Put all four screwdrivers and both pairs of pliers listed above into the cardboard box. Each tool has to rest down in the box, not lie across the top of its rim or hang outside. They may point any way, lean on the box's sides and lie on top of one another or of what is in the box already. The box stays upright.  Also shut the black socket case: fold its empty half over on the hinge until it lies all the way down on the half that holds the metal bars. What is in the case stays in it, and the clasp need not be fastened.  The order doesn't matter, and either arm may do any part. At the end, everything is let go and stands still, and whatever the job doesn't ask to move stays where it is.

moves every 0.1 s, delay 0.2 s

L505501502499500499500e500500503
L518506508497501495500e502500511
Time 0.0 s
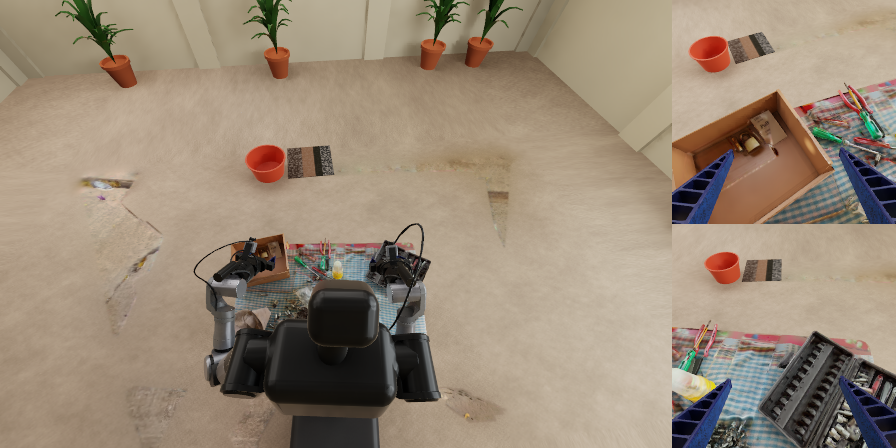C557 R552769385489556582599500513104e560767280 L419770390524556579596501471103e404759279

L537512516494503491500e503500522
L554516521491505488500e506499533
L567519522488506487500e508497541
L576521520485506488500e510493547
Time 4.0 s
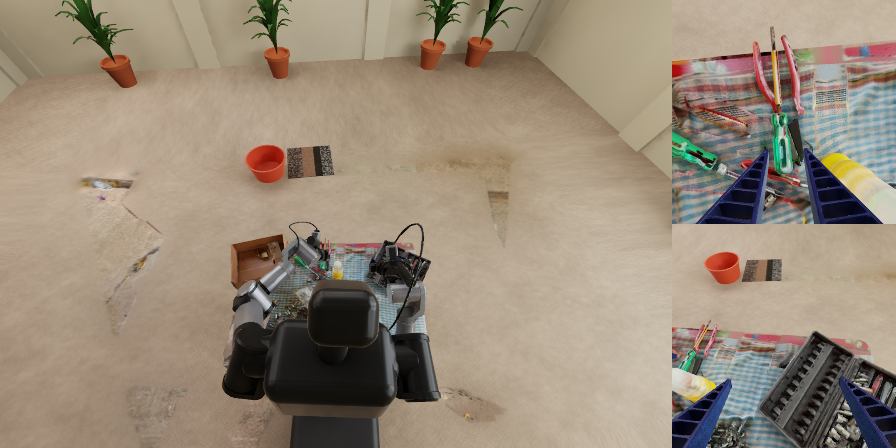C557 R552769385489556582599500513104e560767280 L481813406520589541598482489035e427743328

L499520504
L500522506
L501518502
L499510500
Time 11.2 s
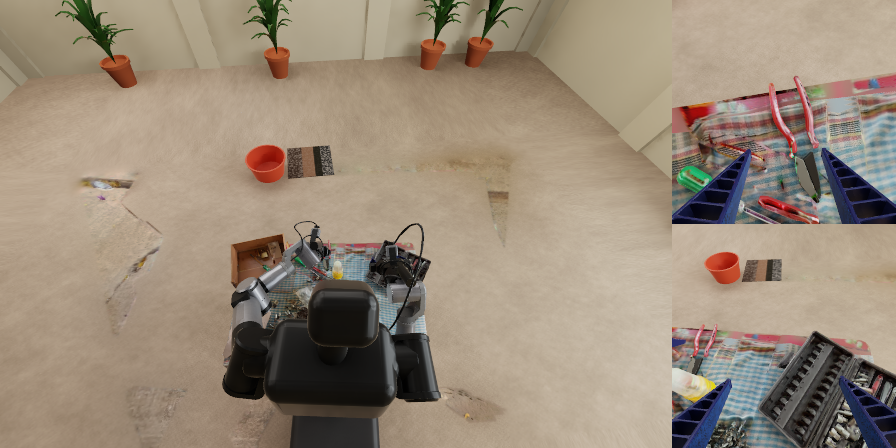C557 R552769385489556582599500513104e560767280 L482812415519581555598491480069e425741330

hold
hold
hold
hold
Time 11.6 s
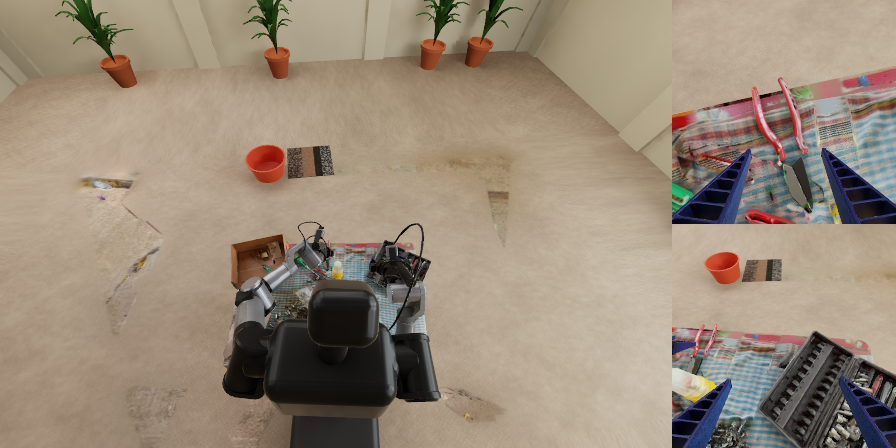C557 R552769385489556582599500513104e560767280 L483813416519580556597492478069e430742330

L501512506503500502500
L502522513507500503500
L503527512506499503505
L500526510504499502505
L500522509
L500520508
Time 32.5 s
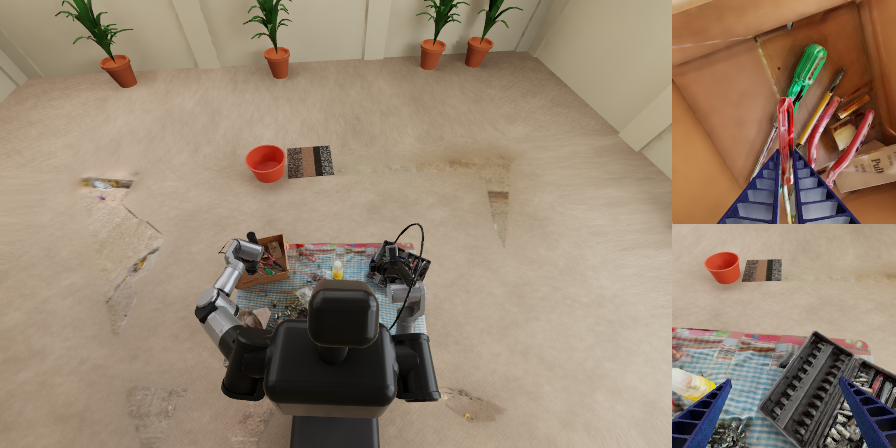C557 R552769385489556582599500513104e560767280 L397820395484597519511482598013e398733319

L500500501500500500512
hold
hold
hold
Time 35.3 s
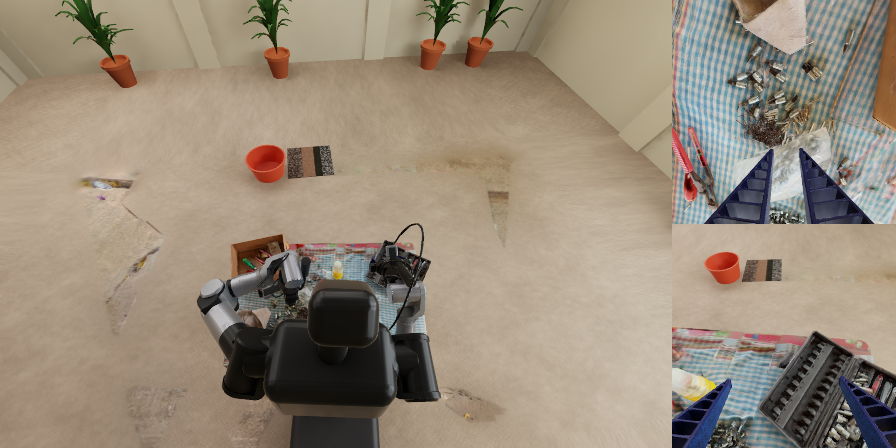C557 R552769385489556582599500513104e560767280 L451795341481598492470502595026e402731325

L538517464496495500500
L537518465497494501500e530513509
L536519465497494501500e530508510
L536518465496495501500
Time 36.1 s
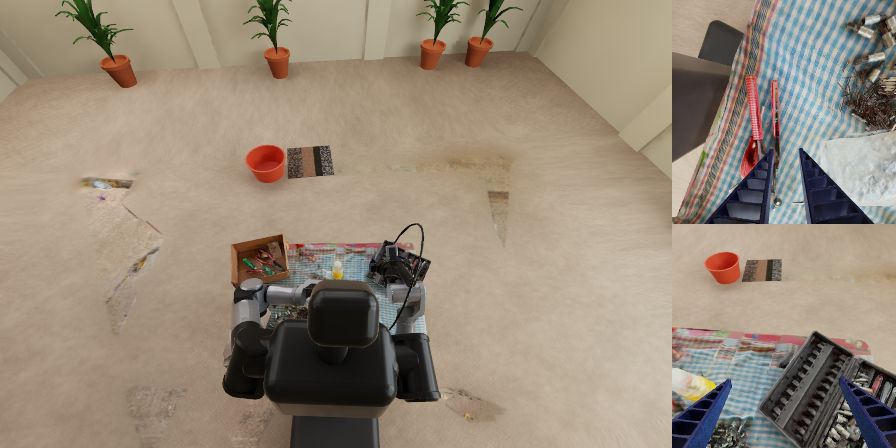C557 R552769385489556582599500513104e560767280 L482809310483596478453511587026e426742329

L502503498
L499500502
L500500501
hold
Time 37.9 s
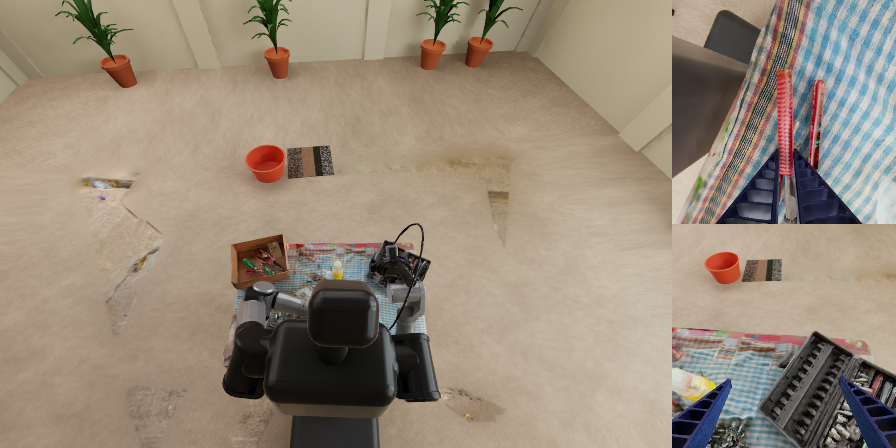C557 R552769385489556582599500513104e560767280 L484826302483596477450512586015e430745327

L500496500
L500491500
L500483500e501489509
L501477501e501486511
L501472501
L501468501
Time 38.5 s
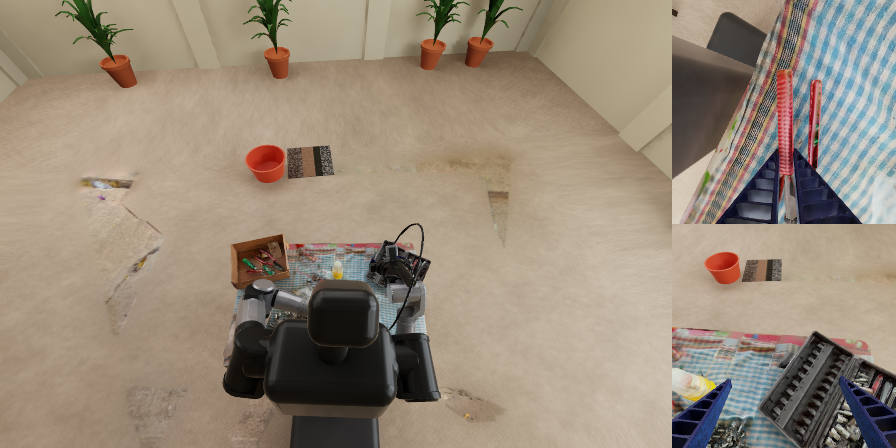C557 R552769385489556582599500513104e560767280 L484821302483596477450512585015e430743329

L501479502
L501492502
hold
hold
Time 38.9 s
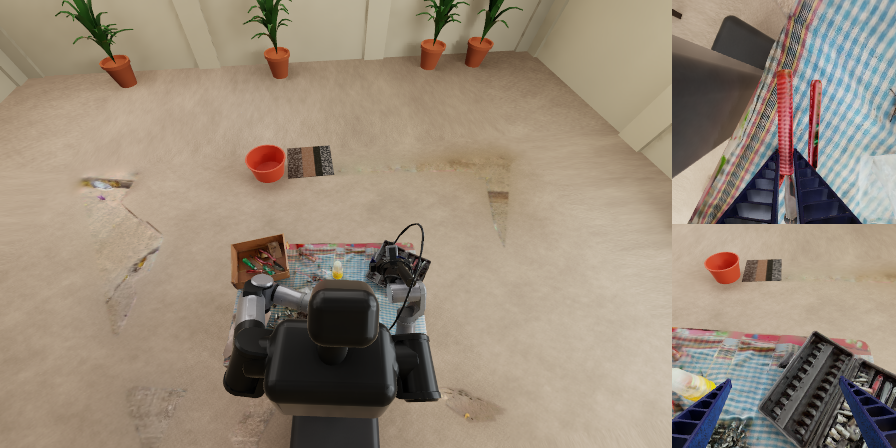C557 R552769385489556582599500513104e560767280 L484813302484596477450512586015e429738332

hold
L484492516501501501490
L468486533502503501490
L460484542503503501490
L462483539503503501490e465463506
L463483539503503501490e468462504
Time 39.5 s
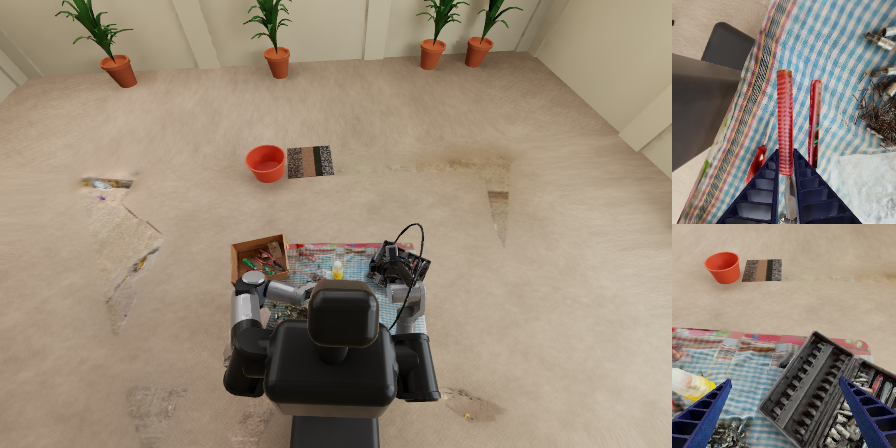C557 R552769385489556582599500513104e560767280 L473809313481596479453510588015e421732333

L462484541503503501490
L462484540503502501490
L462484541504502501490
L462485541503502501490
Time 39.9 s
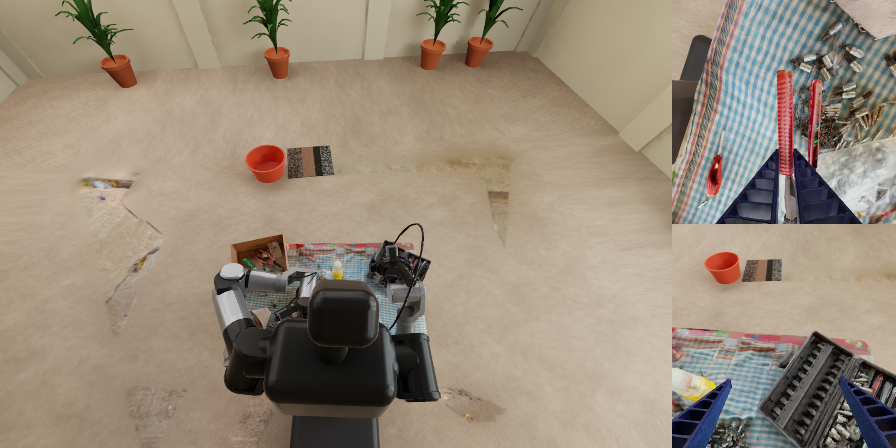C557 R552769385489556582599500513104e560767280 L458802329479596484457506590015e408719333

L461486541503502501490
L461489542504502501490
L460491542503502501490
L459494542503502501490e489484493
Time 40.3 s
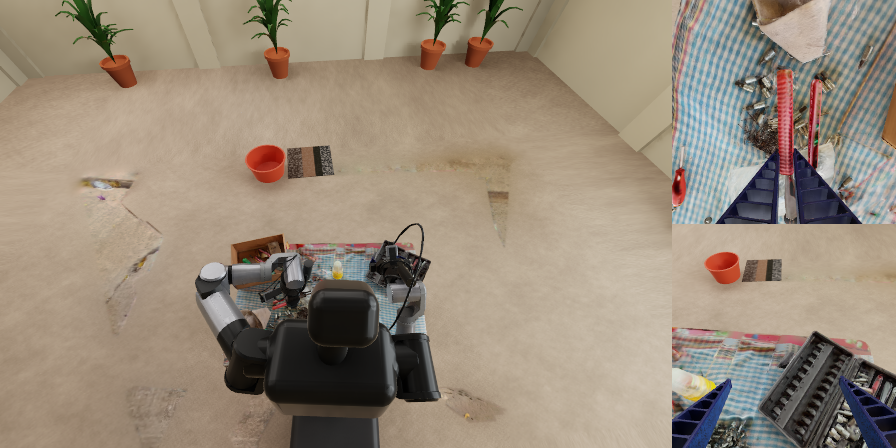C557 R552769385489556582599500513104e560767280 L442797346477597489462502593015e398710330

L459496543504502501490
L458498541503502502490
L457499541503501502490
L457500543503501502490
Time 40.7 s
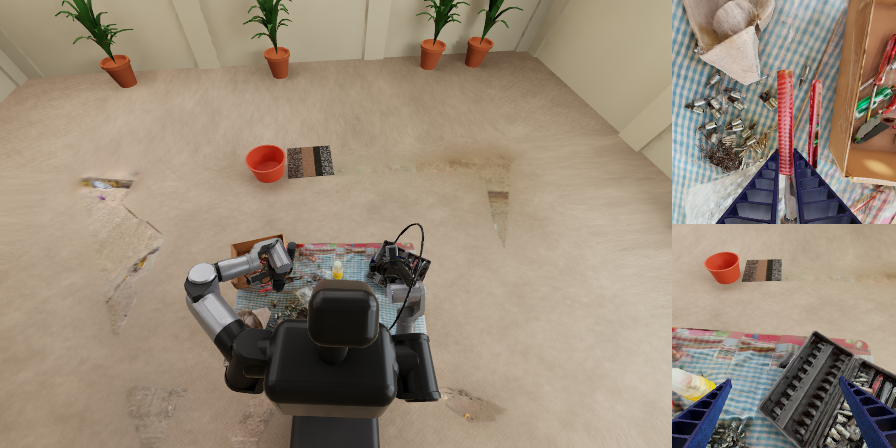C557 R552769385489556582599500513104e560767280 L427795363476597494467498595015e394706328

L456500543503502502490
L458502542504502501490
L457503541504502502490
L463519535504502502490
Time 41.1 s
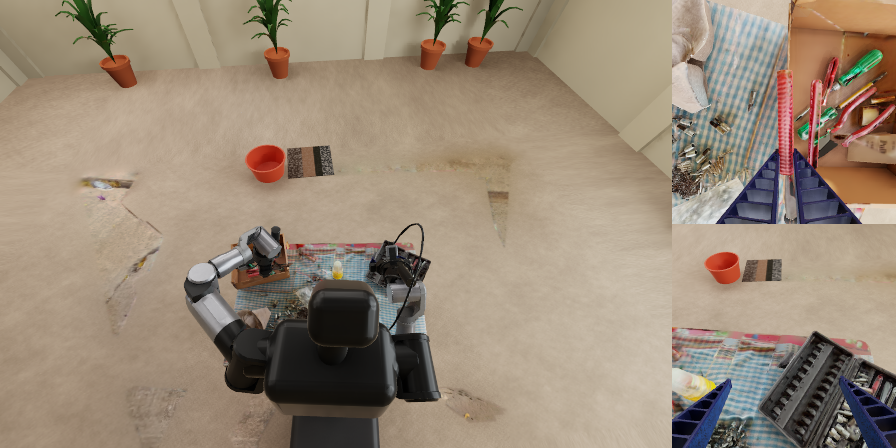C557 R552769385489556582599500513104e560767280 L410796381474597499472493596015e395707328

L470533529504502502490
L482545512502502502490
L491547503502502502490
L498538499
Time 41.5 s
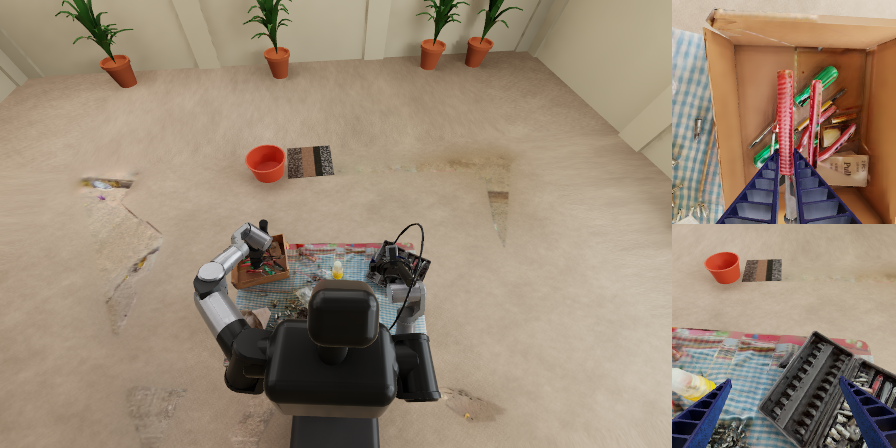C557 R552769385489556582599500513104e560767280 L400807393472596506476487596015e400713331

L497527498500501501490
L496512501501501501514
L497504499500500501514
L498500500500500500512
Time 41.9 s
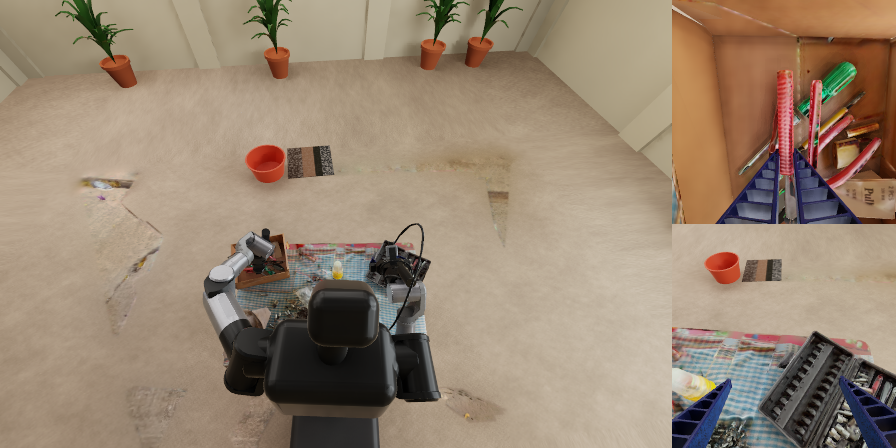C557 R552769385489556582599500513104e560767280 L400819393472596507479486597021e403719331

hold
hold
hold
hold
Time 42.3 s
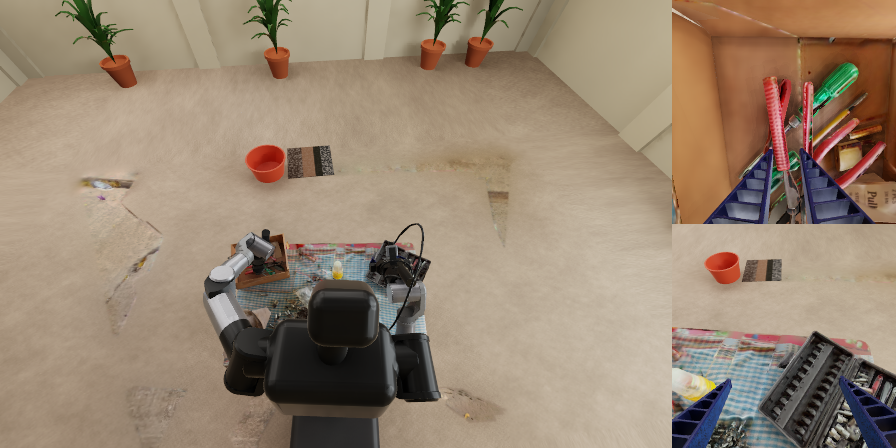C557 R552769385489556582599500513104e560767280 L399819393472596507479486597028e402718331

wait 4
L501482500
L503464500
L511453496498501500500
L520454488496502499500
L532469478496502498500
L542485469497501499500
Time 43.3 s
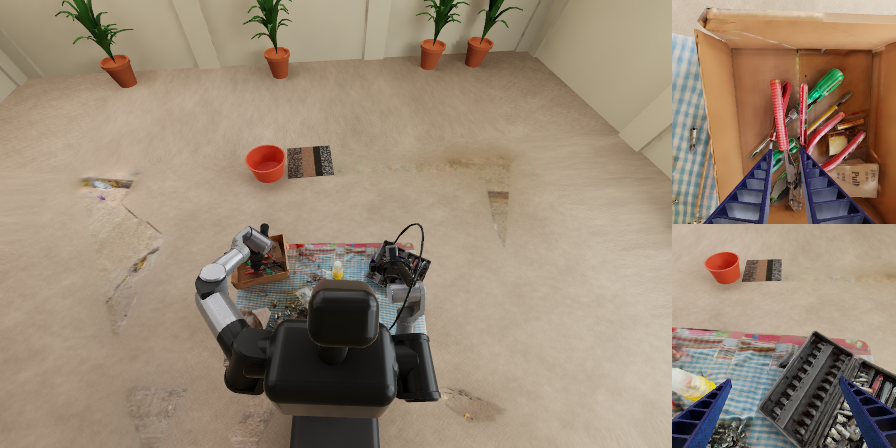C557 R552769385489556582599500513104e560767280 L404801389472596503478490597028e398711330

L548497462496502499506
L546499462496503499506
L544500462496503500506
L545500462497502500500
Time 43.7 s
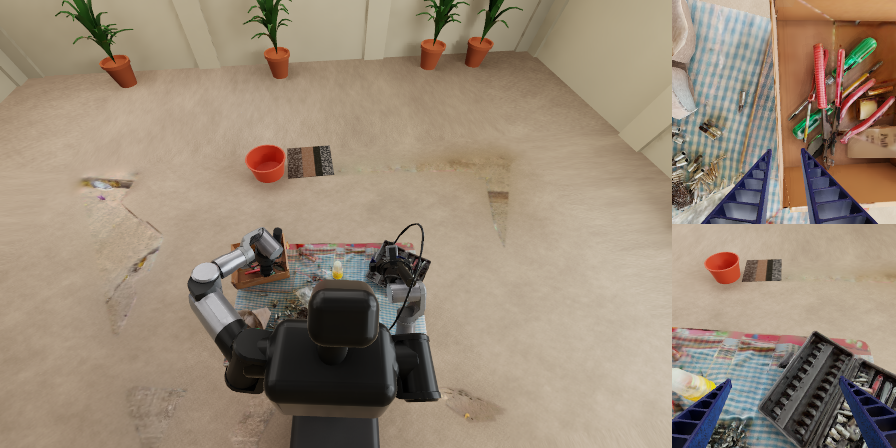C557 R552769385489556582599500513104e560767280 L419799375474597499478495597033e396708329

L546500462497502499500e508511505
L545500462497503499500e512512507
L546501462497502499505
L545501462496502500505
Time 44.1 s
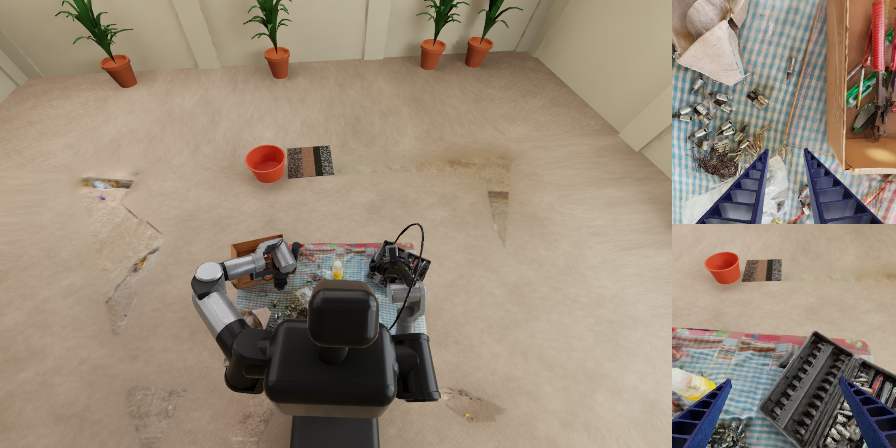C557 R552769385489556582599500513104e560767280 L437799359475597495478499598035e400710331

L545503462496502500505
L545505463497502499500
L543508462497503499500
L542509462497502500500e535510514
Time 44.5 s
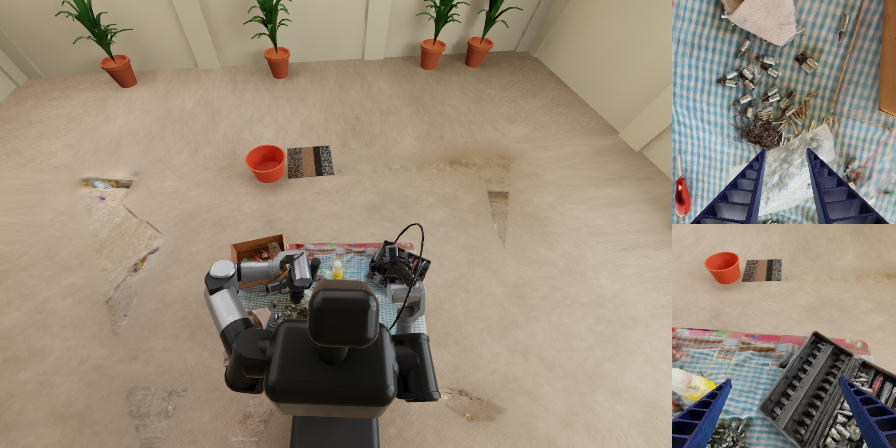C557 R552769385489556582599500513104e560767280 L456800343476597491479504598042e409715335

L543511463497502500500e539509513
L543512464497502500500
L542514464497502500500
L541514465497502499500
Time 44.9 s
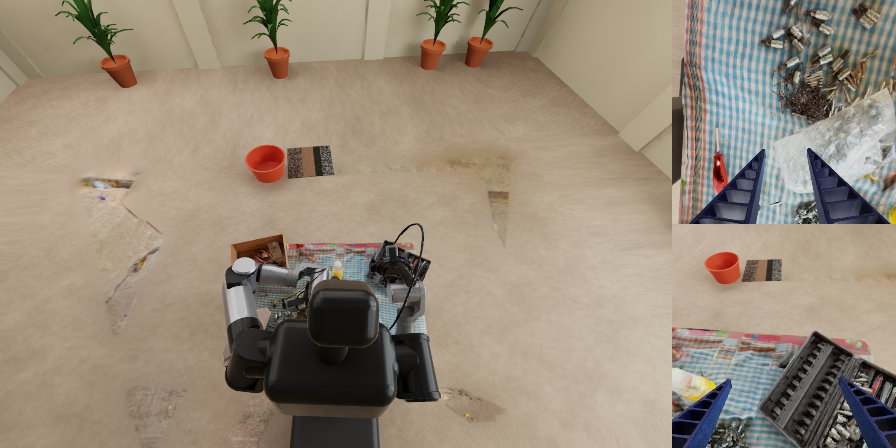C557 R552769385489556582599500513104e560767280 L473804327476596486480509598042e424721339

L541514464497501500500
L542514464497500500500e546512498
L538512467497501500500e543508496
L534511471498501500500
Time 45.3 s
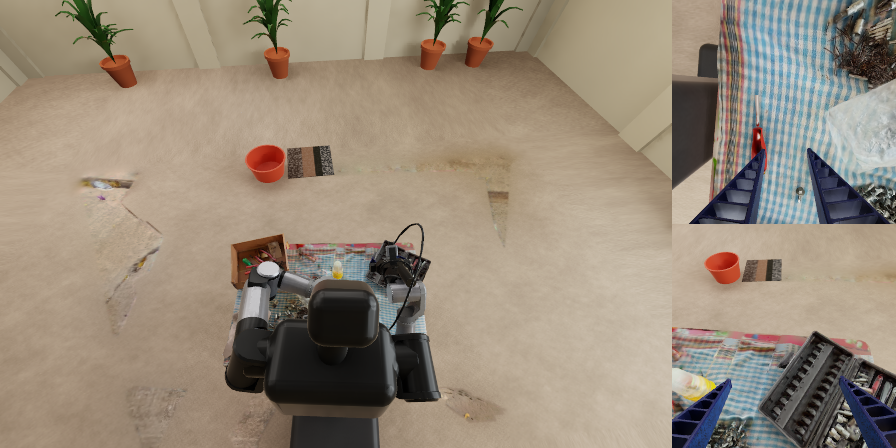C557 R552769385489556582599500513104e560767280 L491810311477596482481514597042e441729338

L519507484
L505503496
L498501502
hold
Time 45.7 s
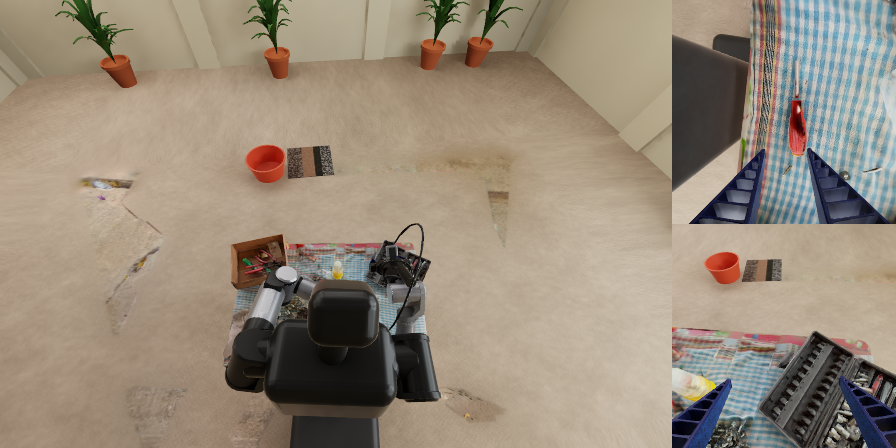C557 R552769385489556582599500513104e560767280 L499812304477595480482516597042e452731336

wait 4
L499512501
L499523503
L499526501
L499523499
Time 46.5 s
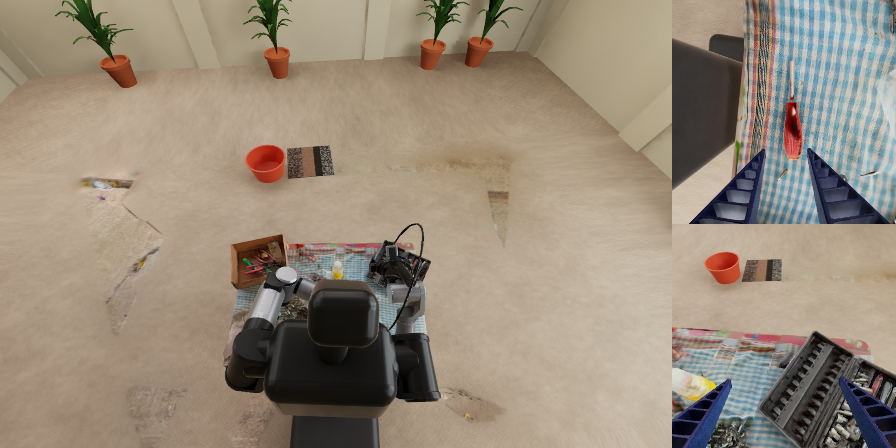C557 R552769385489556582599500513104e560767280 L499817305477595481483515597042e452733335

L499520498
L499519497
L500513498
L500508498
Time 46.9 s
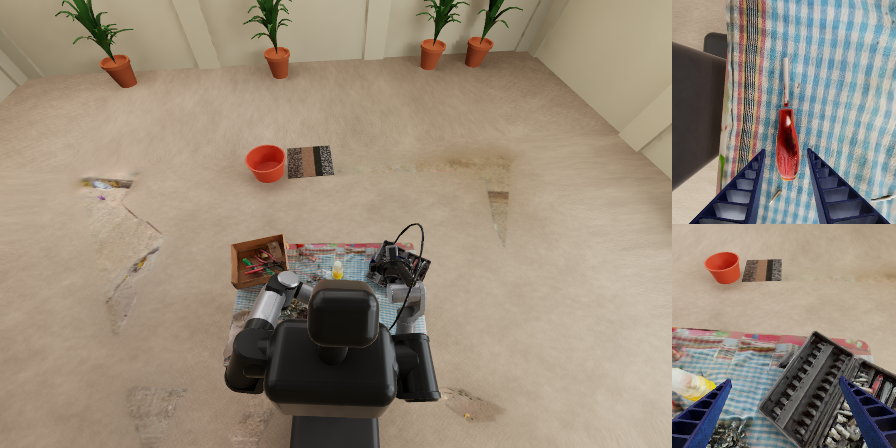C557 R552769385489556582599500513104e560767280 L498826305477595481482515597042e452736333

L501504499500500500483
L501503499500500500483
L501501499500500499465
L501500499500500499474
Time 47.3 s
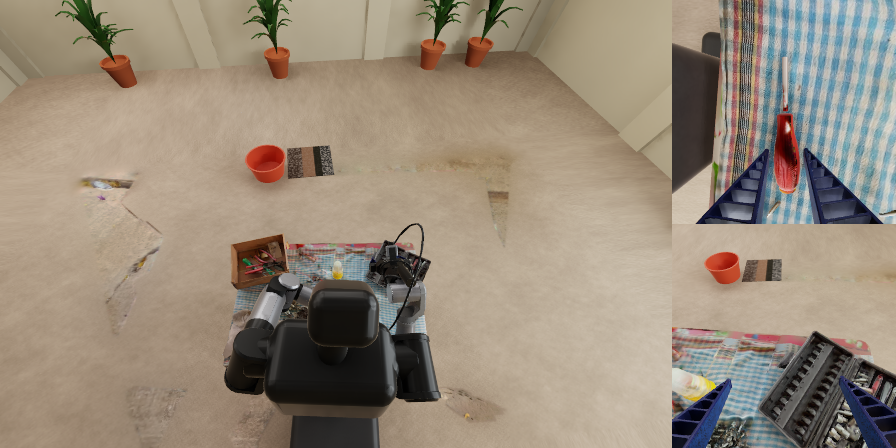C557 R552769385489556582599500513104e560767280 L498828305476595481482515597026e452738332

L501500499499500500478
L501500499499500500478
L501500500500499500478
L501495500
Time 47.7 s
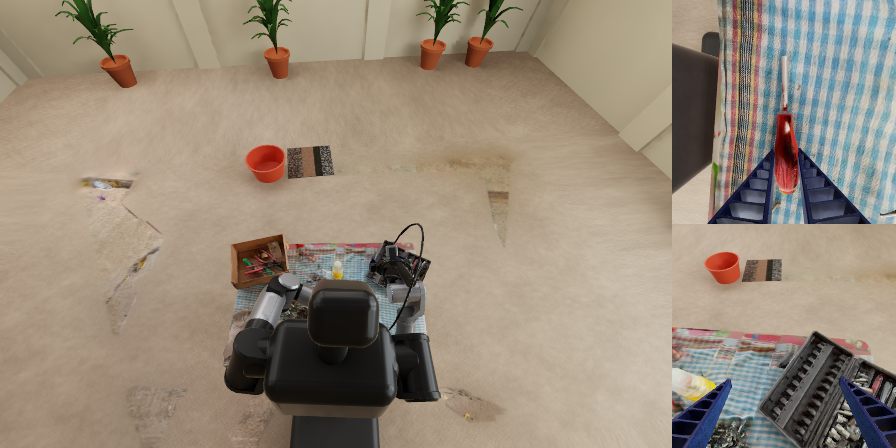C557 R552769385489556582599500513104e560767280 L498828304477595480482516597023e452738332

L501491500
L500483500
L500478500
L501472501
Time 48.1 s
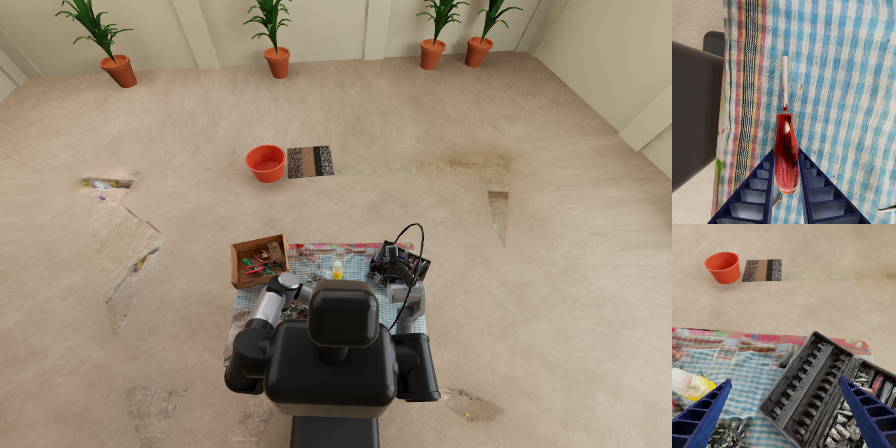C557 R552769385489556582599500513104e560767280 L498823304477595480481515597023e451735334

L501468501
L501480501
L501493501
hold
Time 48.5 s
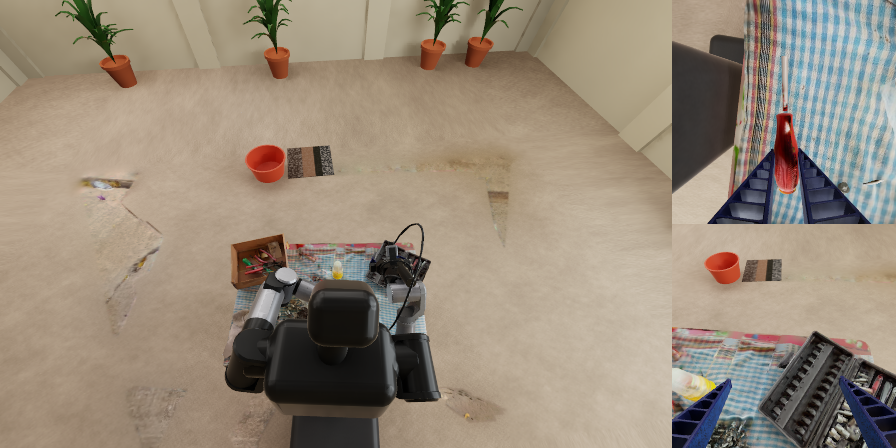C557 R552769385489556582599500513104e560767280 L498814304477595481482515597023e450732336

hold
L484493516502502500490
L468486531505503500490
L462483538506502501490
L465483536506503500490
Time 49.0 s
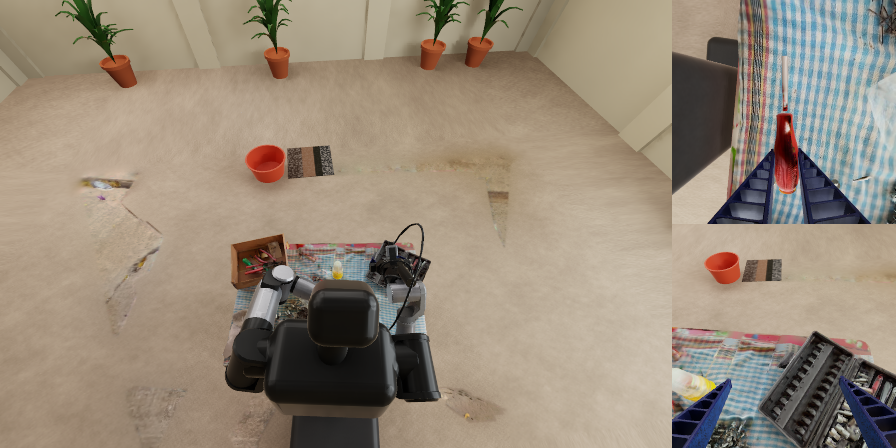C557 R552769385489556582599500513104e560767280 L492812311477596484483512598023e445729338

L464483536506503500490
L464483537506503500490
L464483537506503500490
L465483537506503500490
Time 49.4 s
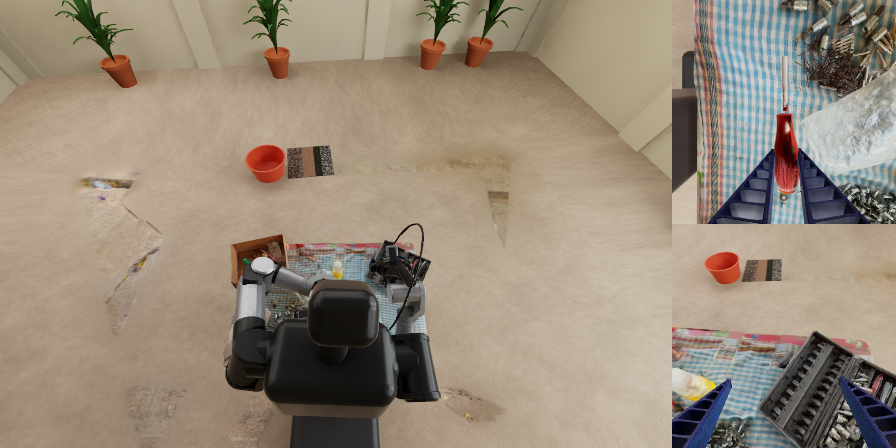C557 R552769385489556582599500513104e560767280 L477805326476597493488504599023e429719341

L465483537506503500490e467473495
L465483538507503500490e468474493
L463484537507503501490
L464484536506503500490
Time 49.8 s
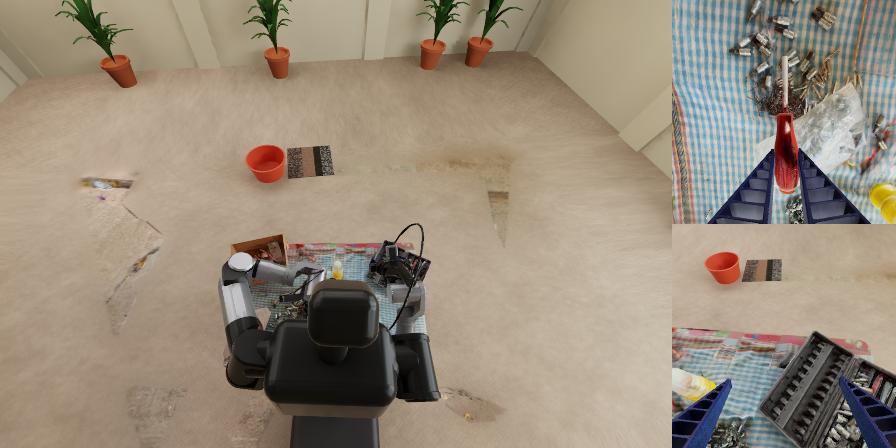C557 R552769385489556582599500513104e560767280 L462798342476597503492495600023e415710339

L464486538506502500490
L463487539507502500490
L462491539507502500490
L462493539506502500490
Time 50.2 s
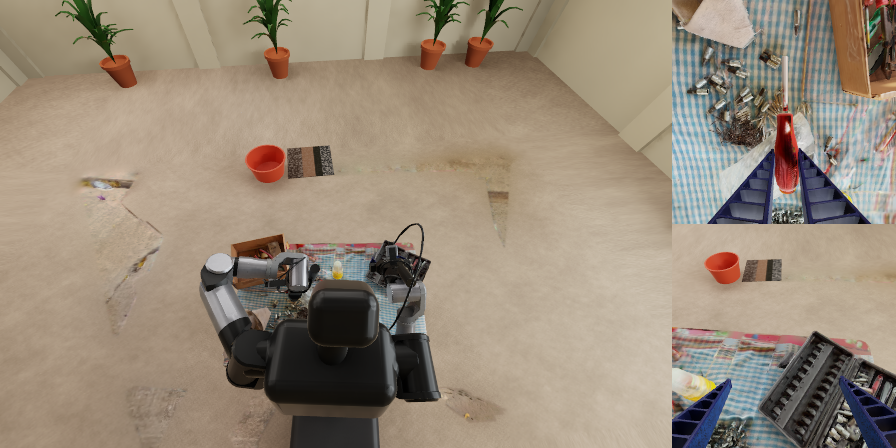C557 R552769385489556582599500513104e560767280 L447793358476596512497487599023e403702334

L461499539506502501490
L460502539506501501490
L460509537505501500490
L460514537506502500490
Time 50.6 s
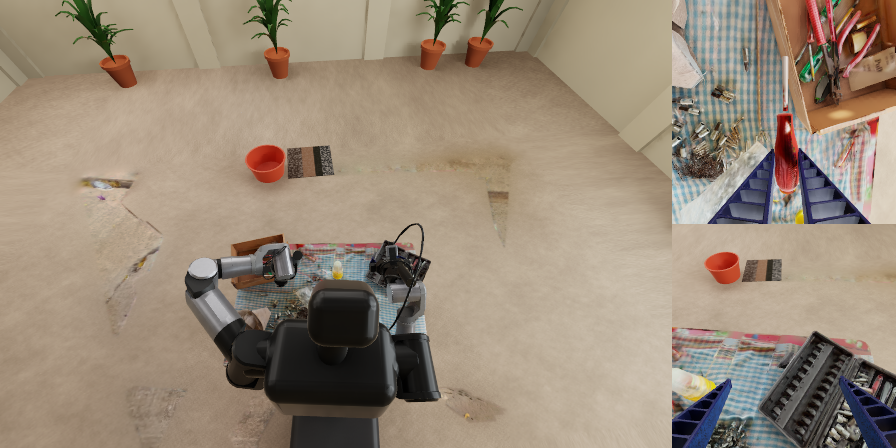C557 R552769385489556582599500513104e560767280 L433792374477595522502478598023e395699328

L461521535506502501490e492515492
L462524533506501501490e496519495
L465527532506501500490
L466529532506502501490
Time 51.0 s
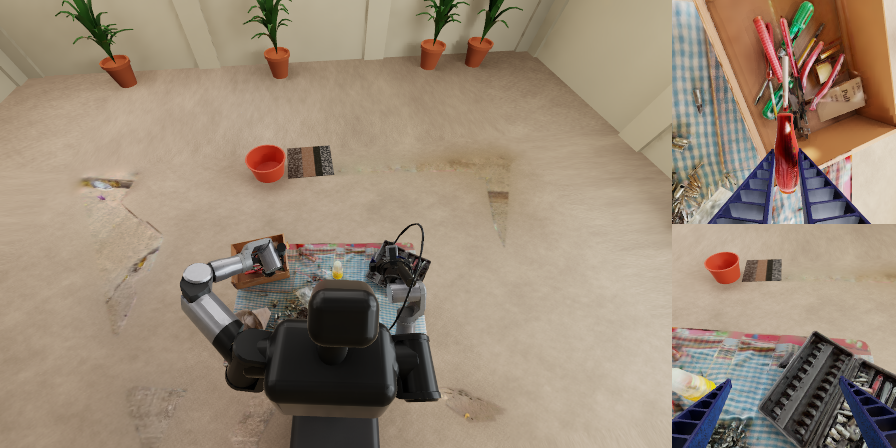C557 R552769385489556582599500513104e560767280 L418799390478592531506469595023e392703325

L465530531505502501490
L464530531505502501490
L465527529505501501490
L469526525505501500490
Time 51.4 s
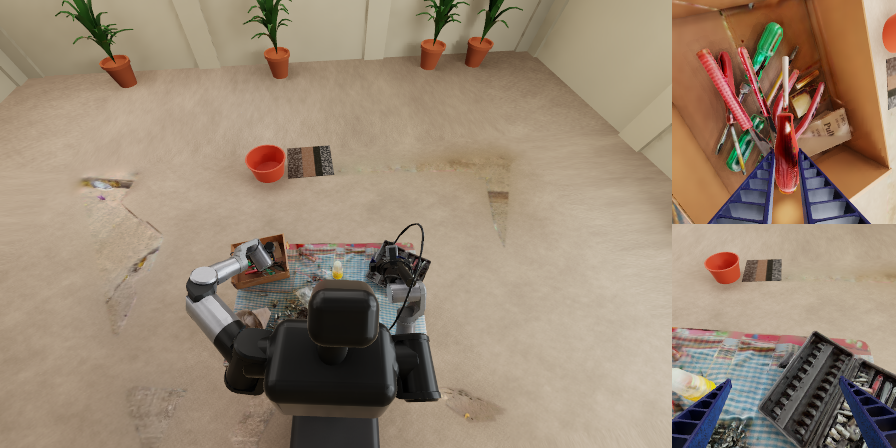C557 R552769385489556582599500513104e560767280 L405811404479589540510461592023e393711326

L476519519504500500490
L481514513
L491506508501500500514
L496501503501500500514
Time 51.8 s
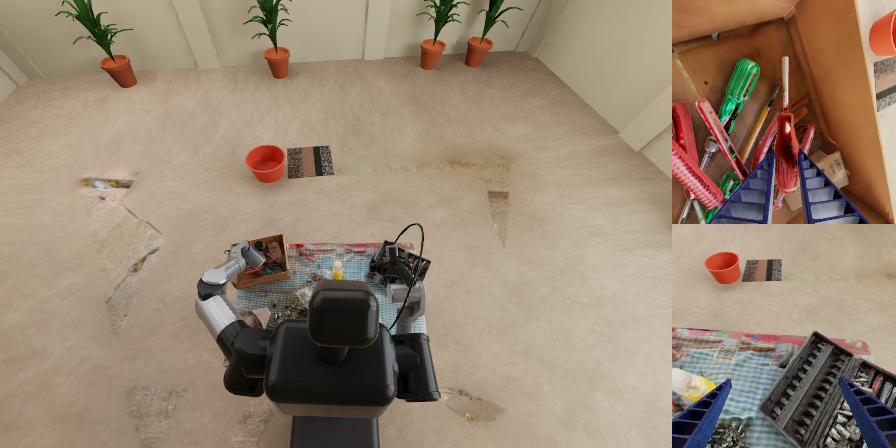C557 R552769385489556582599500513104e560767280 L396819413480587545512457589023e397718327

L499499501501500500512
hold
hold
hold
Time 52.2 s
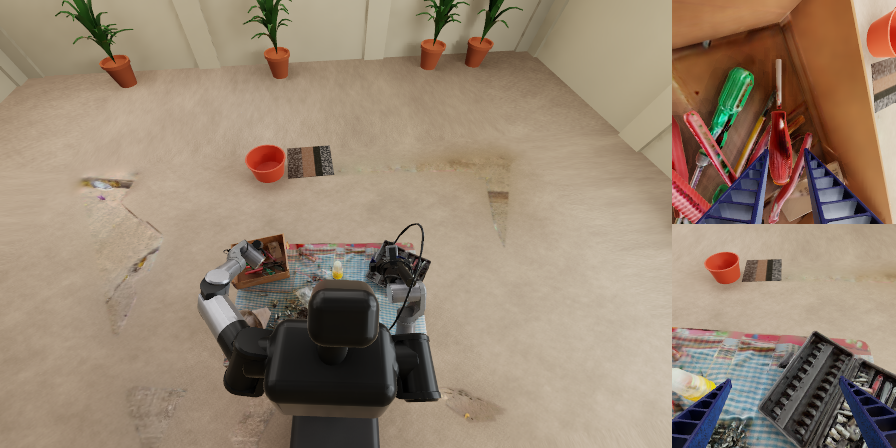C557 R552769385489556582599500513104e560767280 L396819413480587546512456589036e397718327

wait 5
L501483495
L503467490
L507457479
L513458469
L513457464
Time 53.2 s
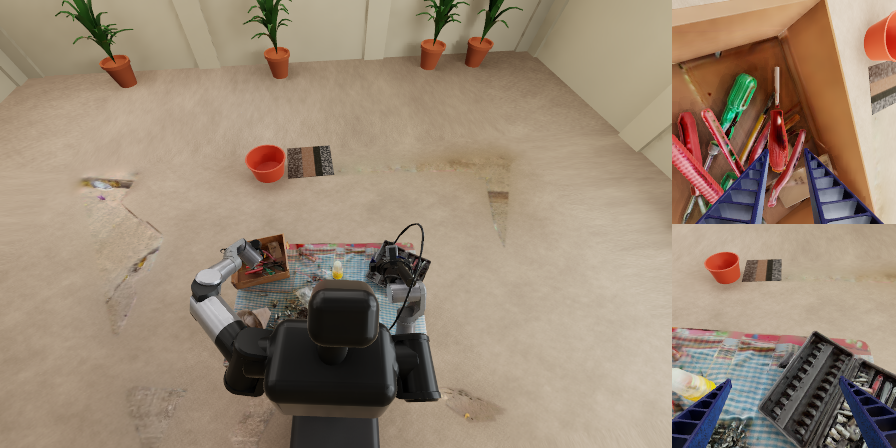C557 R552769385489556582599500513104e560767280 L395808409479586546511456589036e391711323

L514457464
L513458464
L512459465
L509476480
